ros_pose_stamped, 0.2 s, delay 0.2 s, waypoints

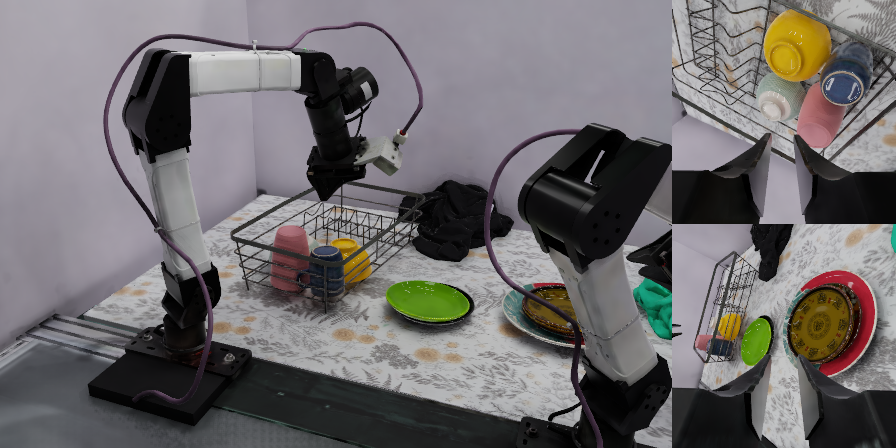R 253 -338 181, 83 49 -26, 15 -65 -75, 26. L 292 182 209, 40 -8 -91, -91 -14 -39, 22. Camera -684 -224 579, 86 35 -38, 37 -93 0
right_pose: {position: {x: 0.2528, y: -0.3380, z: 0.1809}, orientation: {x: -0.782, y: 0.139, z: -0.461, w: 0.395}}
right_gripper: {position: 0.0261}
left_pose: {position: {x: 0.2918, y: 0.1819, z: 0.2090}, orientation: {x: -0.732, y: 0.648, z: -0.183, w: 0.105}}
left_gripper: {position: 0.0219}

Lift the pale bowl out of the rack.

right_pose: {position: {x: 0.2527, y: -0.3382, z: 0.1802}, orientation: {x: -0.782, y: 0.139, z: -0.460, w: 0.397}}
left_pose: {position: {x: 0.3224, y: 0.2345, z: 0.1958}, orientation: {x: -0.842, y: 0.532, z: -0.088, w: 0.040}}
left_gripper: {position: 0.0215}
